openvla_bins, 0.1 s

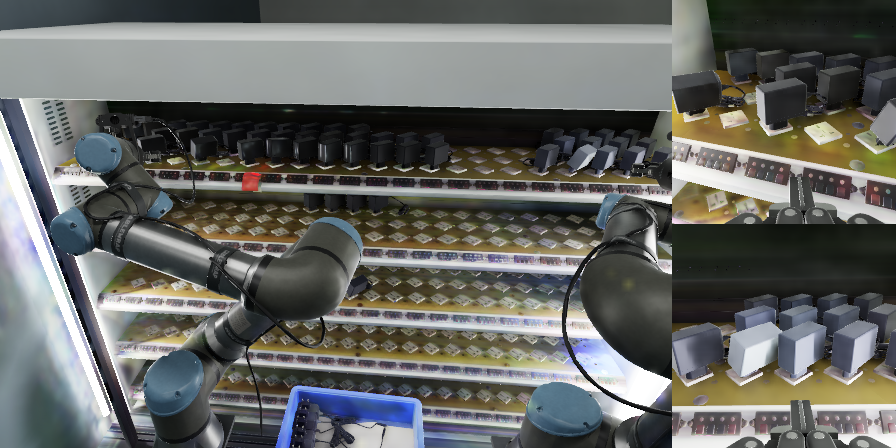R 714 -132 971, 8 -23 97, 100 4 -8, 0. L -497 -168 1057, -18 -14 97, 98 -9 17, 0. Camera 889, 0 -88 -47

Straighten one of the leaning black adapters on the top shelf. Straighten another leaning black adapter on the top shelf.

124 121 138 131 128 128 1 113 119 140 133 129 129 0
